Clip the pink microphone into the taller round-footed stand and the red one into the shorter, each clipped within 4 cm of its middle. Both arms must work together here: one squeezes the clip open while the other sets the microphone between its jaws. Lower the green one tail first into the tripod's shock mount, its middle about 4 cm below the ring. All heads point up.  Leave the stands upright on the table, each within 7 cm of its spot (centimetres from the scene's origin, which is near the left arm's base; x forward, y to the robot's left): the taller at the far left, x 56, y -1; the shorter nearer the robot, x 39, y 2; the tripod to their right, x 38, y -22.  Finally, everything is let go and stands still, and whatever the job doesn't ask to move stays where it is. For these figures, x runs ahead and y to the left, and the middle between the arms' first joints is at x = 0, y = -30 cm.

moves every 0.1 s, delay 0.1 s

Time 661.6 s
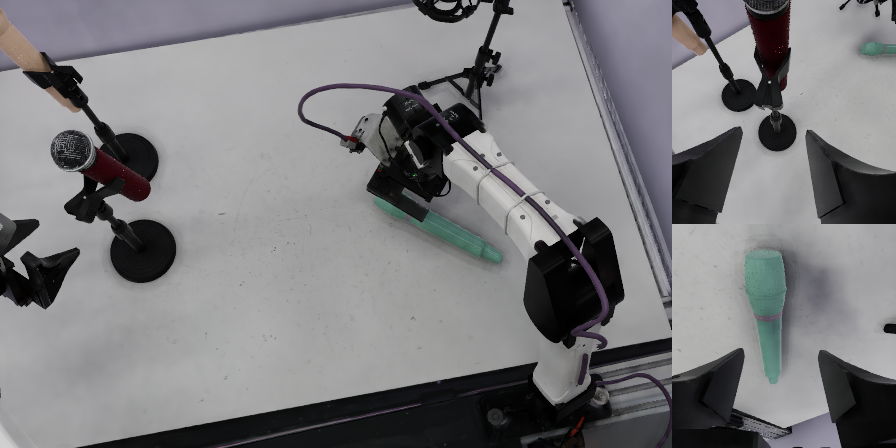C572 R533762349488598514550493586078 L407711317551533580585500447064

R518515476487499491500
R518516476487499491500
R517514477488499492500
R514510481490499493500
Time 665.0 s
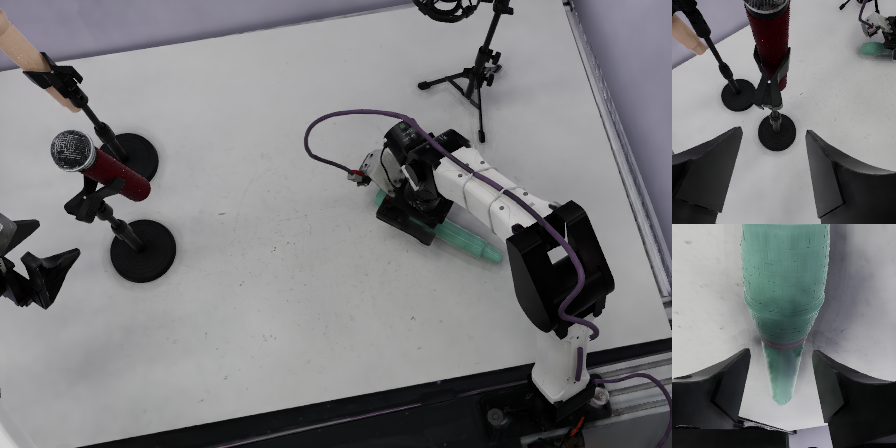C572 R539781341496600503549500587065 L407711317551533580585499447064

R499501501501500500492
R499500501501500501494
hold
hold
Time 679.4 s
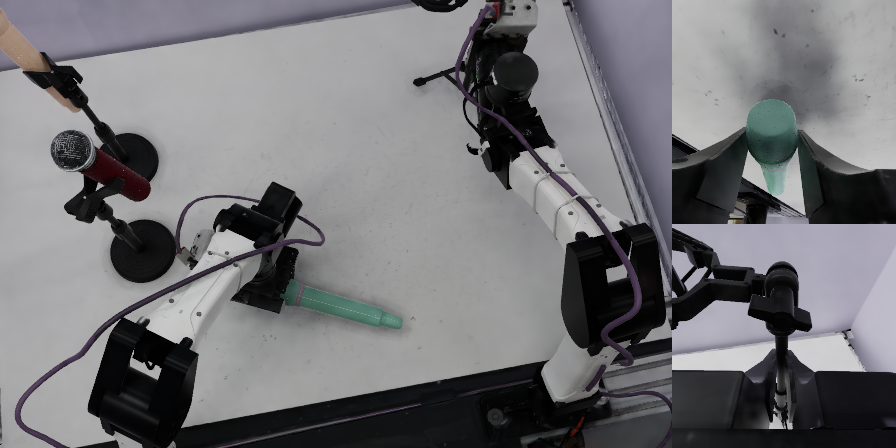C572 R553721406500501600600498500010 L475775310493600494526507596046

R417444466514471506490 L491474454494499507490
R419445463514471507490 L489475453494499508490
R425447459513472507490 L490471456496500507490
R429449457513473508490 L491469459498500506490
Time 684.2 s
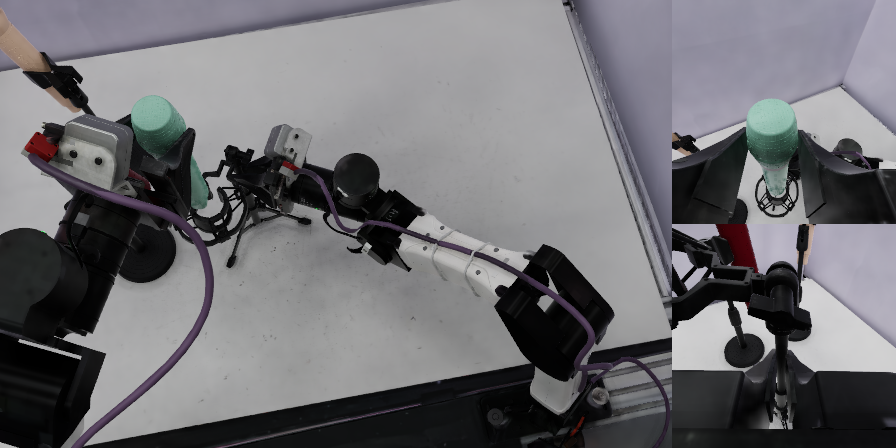C572 R460726343405499531531500595010 L458643323530499596596500470046

R500502499 L500494496
R500502500 L500498497
R500502500 L500501497
R500502500 L501503498
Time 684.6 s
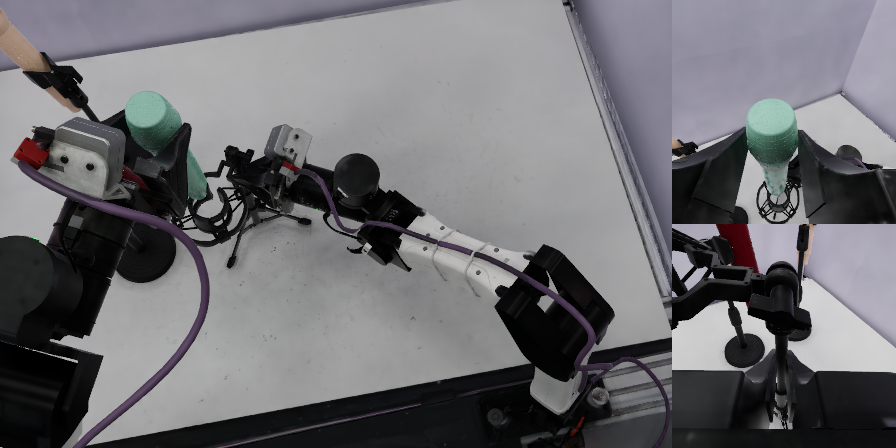C572 R460726343405499531531500595010 L458640323529496595596501471046

R500502500 L501503500
R500502500 L501504501
R500502500 L502505502
R500502500 L501505502
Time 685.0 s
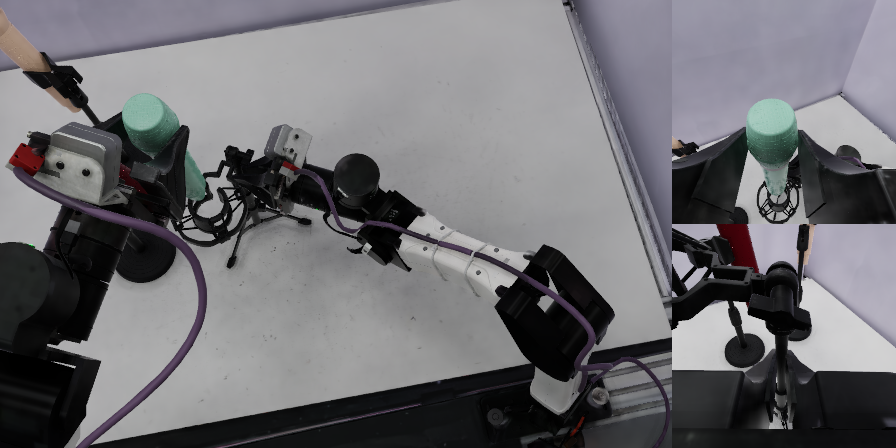C572 R460726343405499531531500595010 L457639322529495595596501471046

R500502500 L501505502
R500502500 L501505502
R500502500 L501505502
R500502500 L501505503499500500490
L501505504500500501490
L502508505
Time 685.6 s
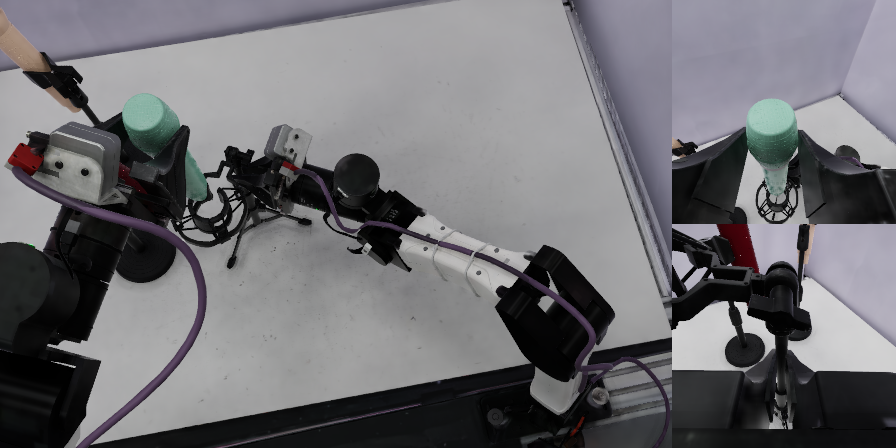C572 R460726343405499531531500595010 L457640322529495595596500471046

L502508504502499501490
L502506501503499501490
L501503499505499501490
L501501499505499501490
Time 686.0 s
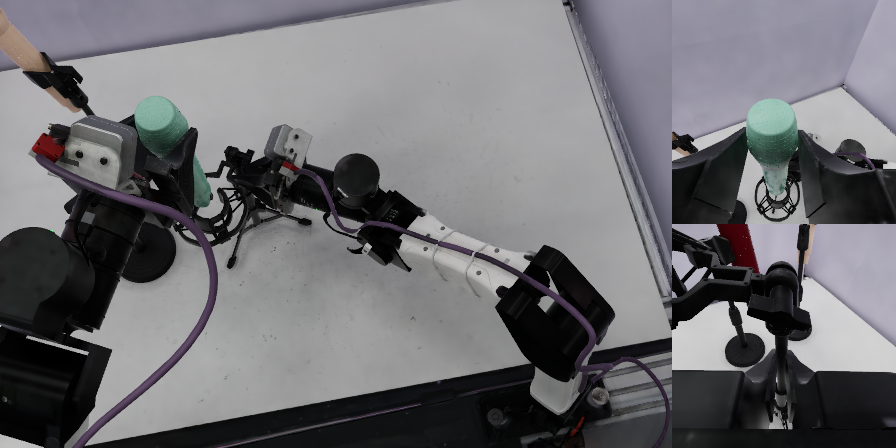C572 R460726343405499531531500595010 L458646325529500596596500471046

L503503500504500501490
L503505502502500502490
L504508504500500502490
L504509505500500503490
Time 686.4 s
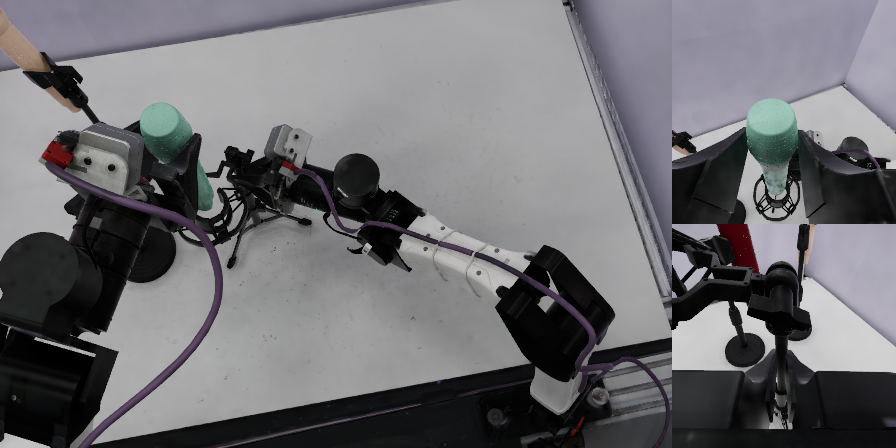C572 R460726343405499531531500595010 L458650325529500596596500471046

L504510506499500503490
L503509506
L503506505500500502490
L502504504
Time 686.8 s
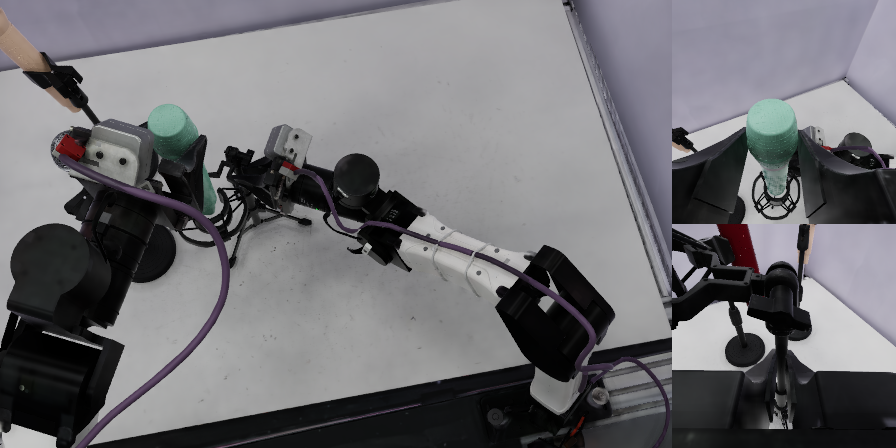C572 R460726343405499531531500595010 L459653326529504596596500471046

L502501503
L502499502
L502499502
L502499502
L502499502
L502499502
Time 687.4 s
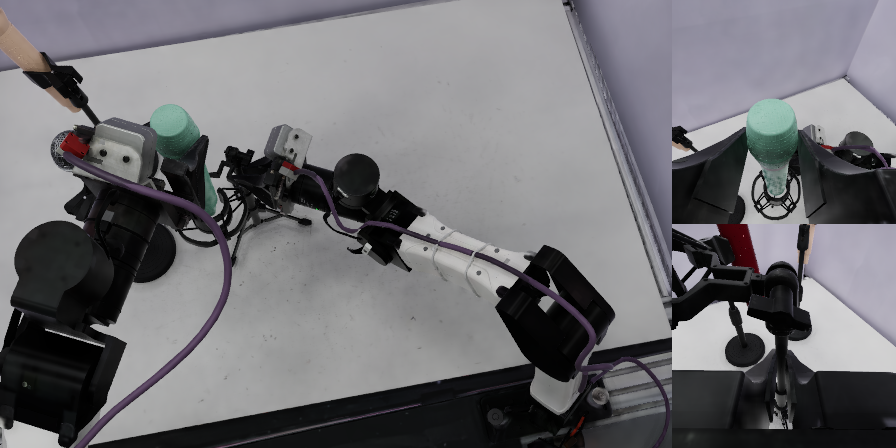C572 R460726343405499531531500595010 L459654327529504596596500471046

L501499502
hold
hold
hold
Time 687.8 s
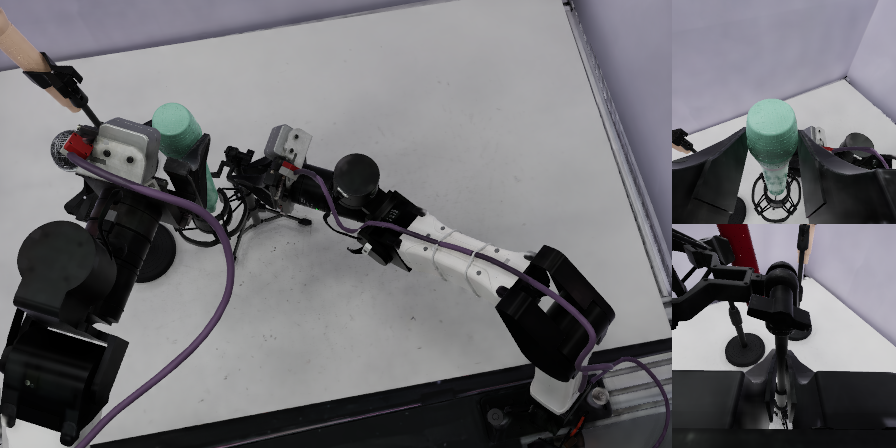C572 R460726343405499531531500595010 L459654327529503596596501471046

hold
hold
hold
L501501500501500500490
L501502500
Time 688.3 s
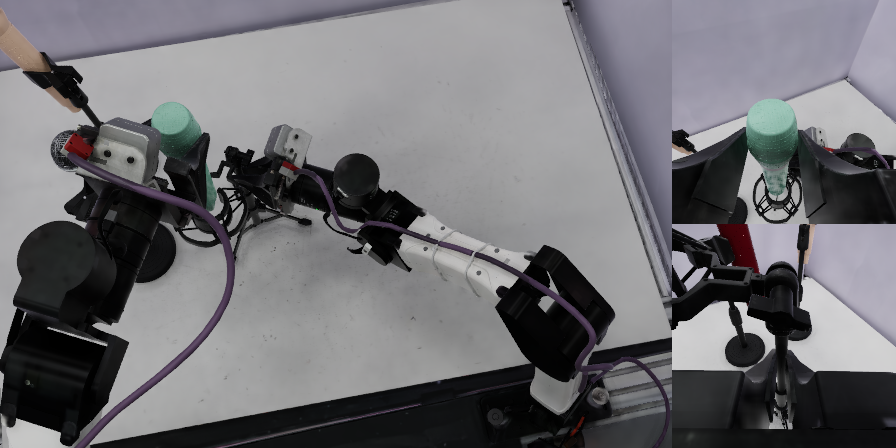C572 R460726343405499531531500595010 L459654327529503596596502471046

L501505499502501500490
L501504496503501500490
L500504494504501500490
L499502492504501499490
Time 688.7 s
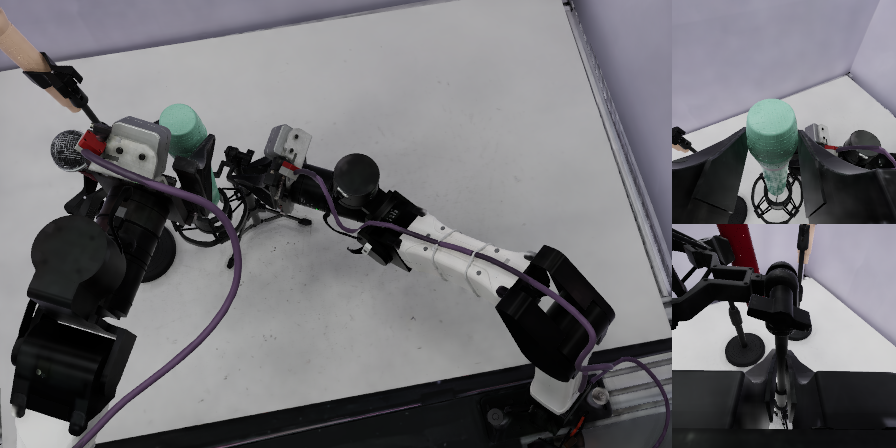C572 R460726343405499531531500595010 L460658329529505596596502471046

L499500493504501499490
L500503496503501499490
L500509498503501499490
L500514497504501499490
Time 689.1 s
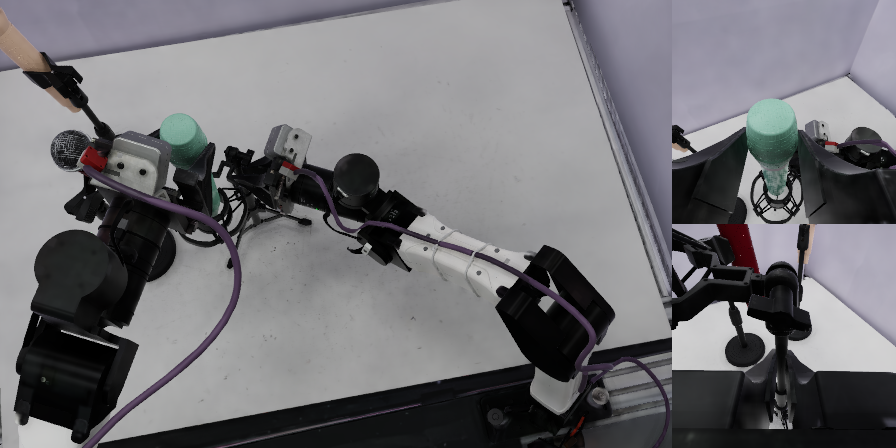C572 R460726343405499531531500595010 L460661328529503596596502471046

L499520495505501499490
L499522494505501499490
L499523494506501498490
L499523495506501498490
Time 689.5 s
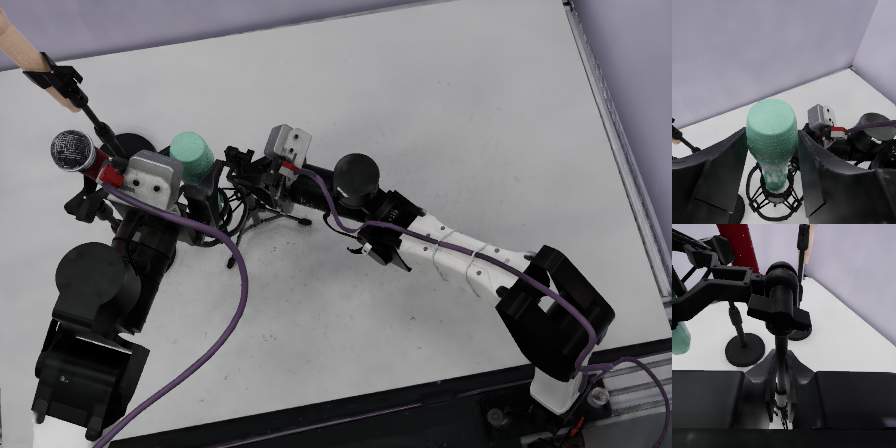C572 R460726343405499531531500595010 L459672327529504596596502471046

L499524496505501498490
L499525497505501499490
L499522497504501499490
L499520496504501499490
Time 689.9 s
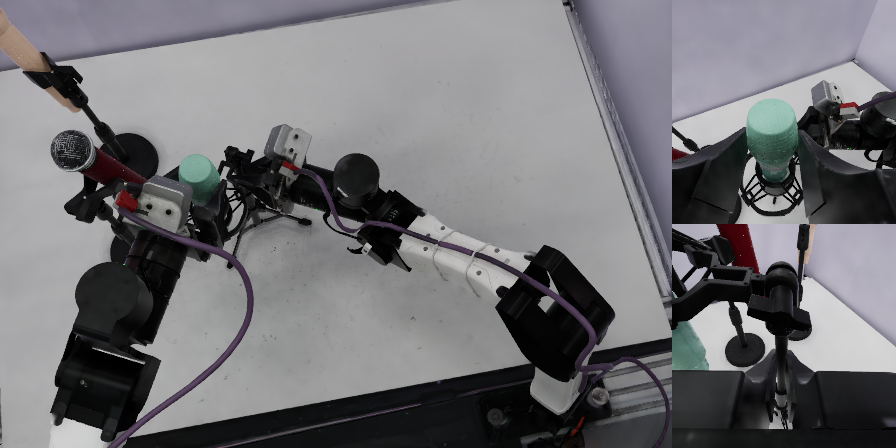C572 R460726343405499531531500595010 L459685326529504596596503471046

L499513497503501499490
L499510497503501499490
L499506497
L499507497502500499490
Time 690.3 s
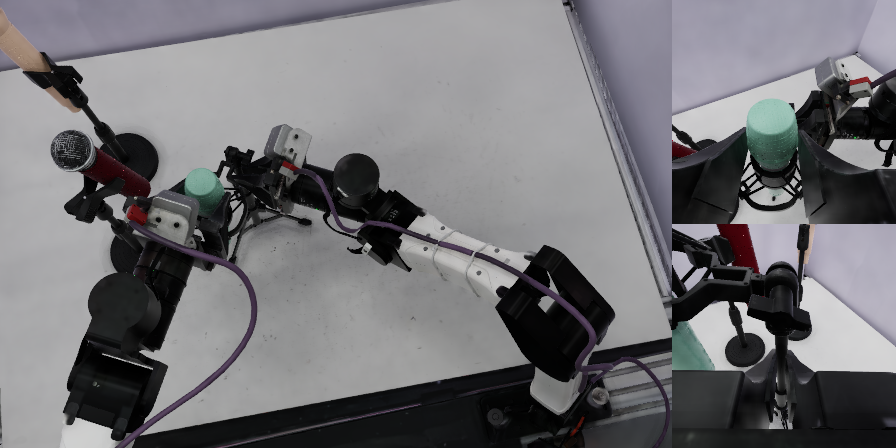C572 R460726343405499531531500595010 L459693326529505596596503471046

L499502497
L499499497
L499498497
L499499498
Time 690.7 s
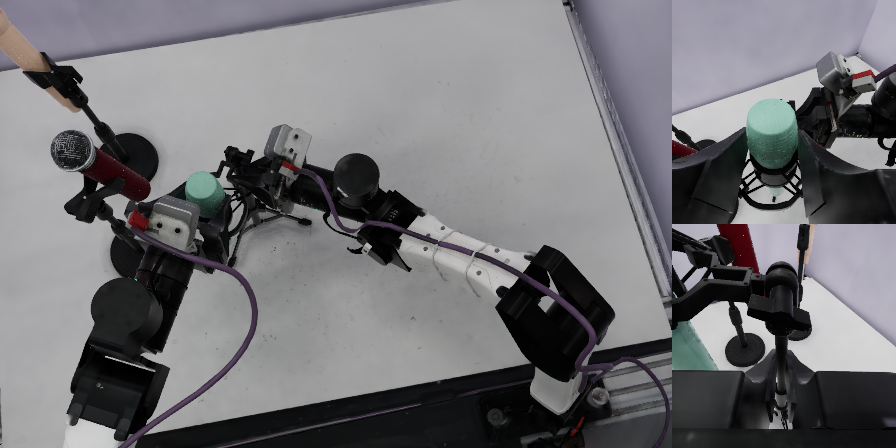C572 R460726343405499530530500595010 L459694326529503596596503471046

L499499498
L499499497
L500499498
L500499498
L500499498
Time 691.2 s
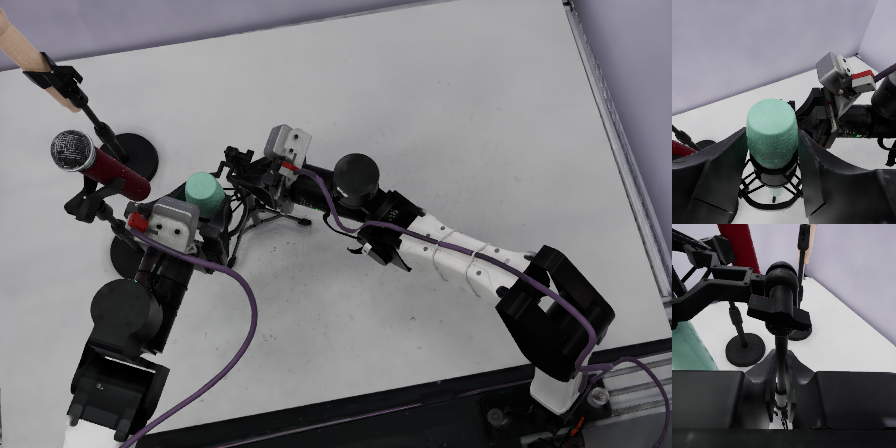C572 R460726343405499530530500595010 L459694326529503596596503471046

hold
R501501501500501500540 L500499499500501500540
R501501501500501500540 L500500499499501500540
R501499501501501501540 L500501500499500500540
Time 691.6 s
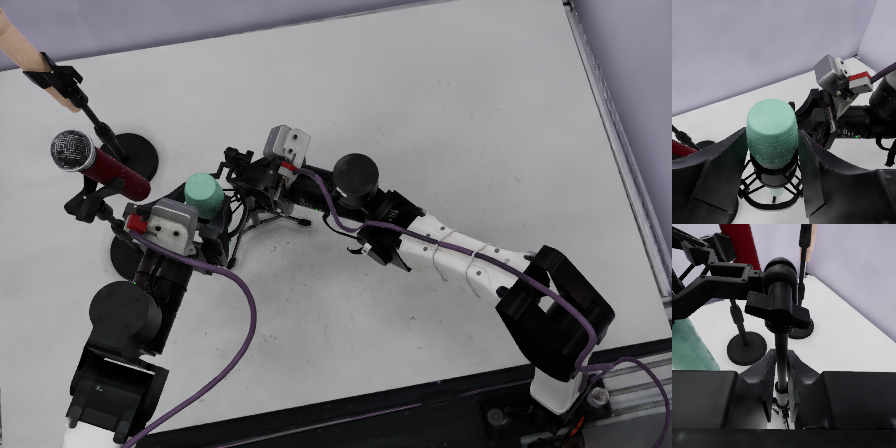C572 R460728342405503530530502595030 L459693325529502596596503471064

R500486502506501505510 L501503501499500500507
R500478502508500507506 L501505502
R499476502508500507500 L499506502497500501500
R504475500508500508500 L497508495497500501500
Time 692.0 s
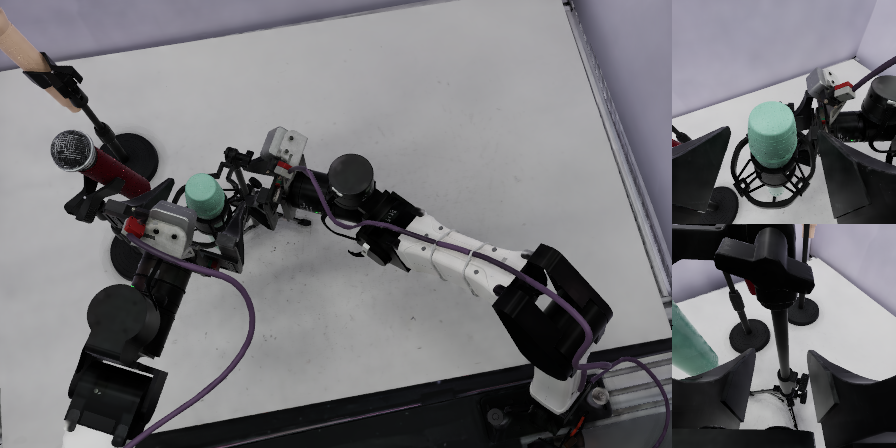C572 R461732342405507530530505595055 L459693325529501596596503471087

R509476498508500507500 L496509489496500501500
R520479494507500506500 L494508477497500501500
R529476492507499506500 L491506469
R529470493508500507500 L491503469
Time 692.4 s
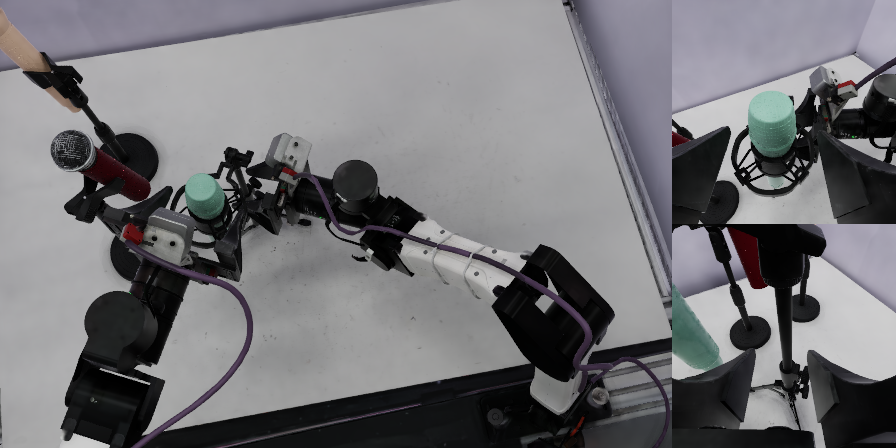C572 R463735340405508530530505595055 L458694321529503596596503471087

R526466497508500507500 L491501475500500500500
R515469499508500507500 L495505487
R508475498507499506500 L498510495
R504478499506499505500 L500513501495500501500
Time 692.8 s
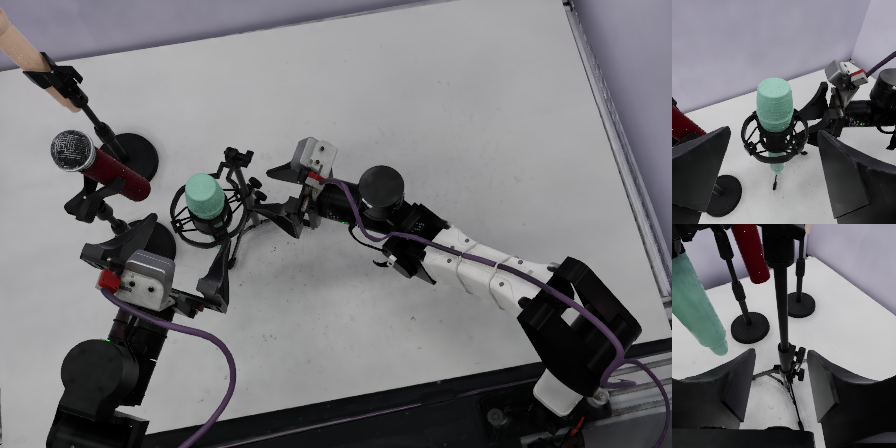C572 R470732339405506531531505595055 L455690312530498595595503470087

R503479499506499505500 L500512502496500501500
R502478500506499505500 L500510502496500501500
R502478500506499505500 L500508503
R503479500506499505500 L500507502
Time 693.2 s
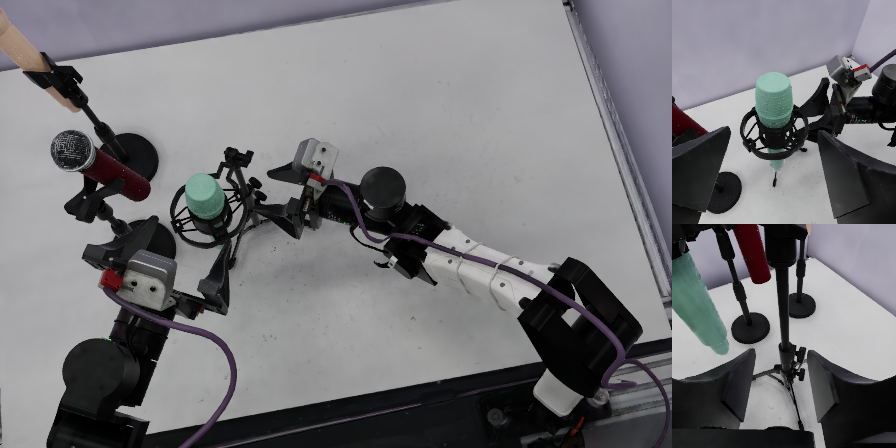C572 R470732339405505531531504595055 L455691312530500595595503470087

R502483501505500504500 L500505502
R501490500503500502500 L499502501
hold
R499504500 L499498500
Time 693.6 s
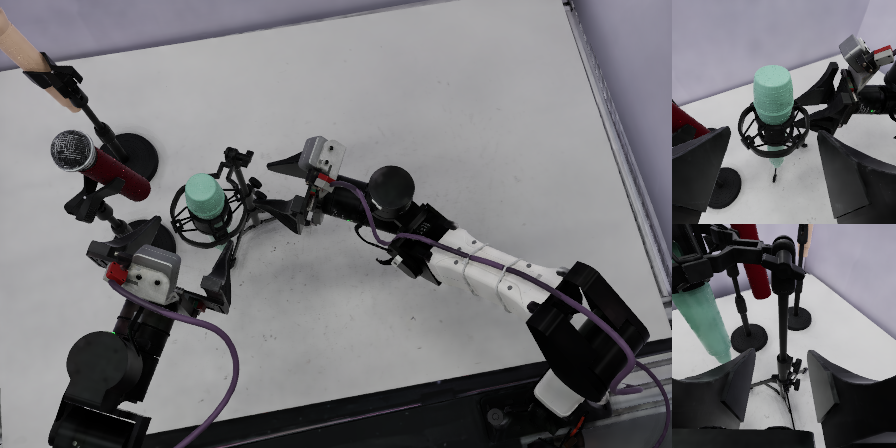C572 R471726339405498530530500595055 L455693313530503595595503470087

R499505500
R499505500 L501498499
R499505500 L500498499
R499505500
R500505500
R500505500
R500505501
R500504500
R500504501
R500504500
R500503500
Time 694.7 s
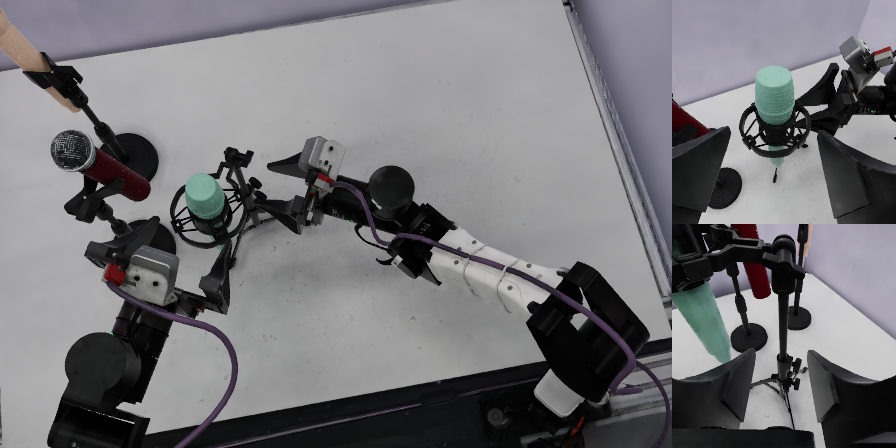C572 R471726339405499530530500595055 L455693313530502595595503470087

R499502500
R500502500
hold
hold
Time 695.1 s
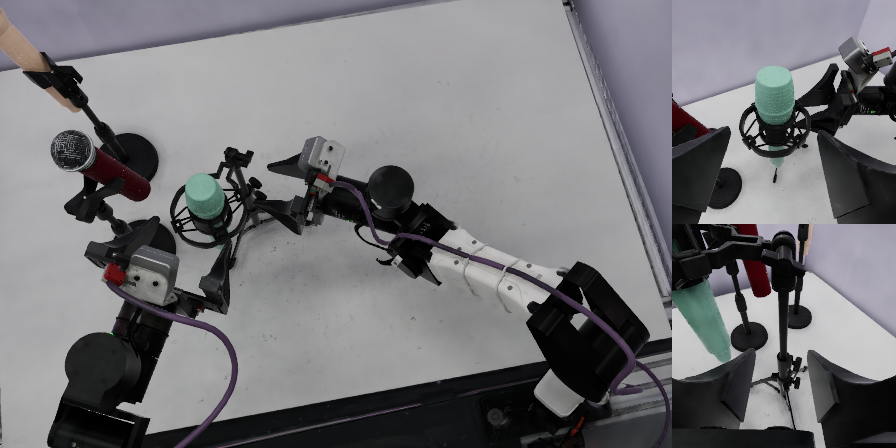C572 R471727339405500530530501595055 L455693313530502595595503470087

hold
hold
hold
hold
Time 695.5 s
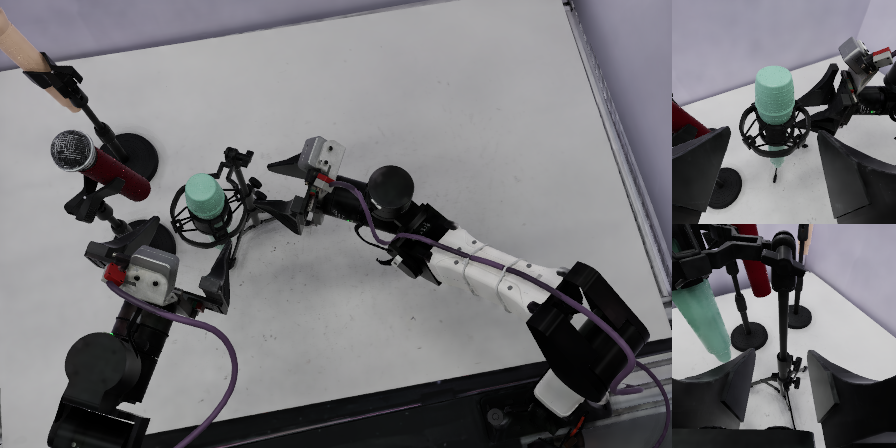C572 R471727339405500530530501595055 L455693313530502595595503470087

done
